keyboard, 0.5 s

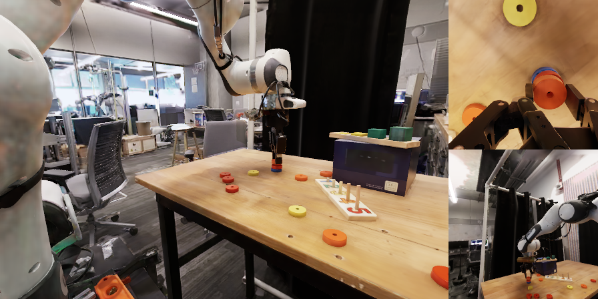R 174 189 733, 1 100 0, -1 0 100, 36. Camera 231, -1 20 98, 100 3 0

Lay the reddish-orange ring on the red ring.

> f3 x36
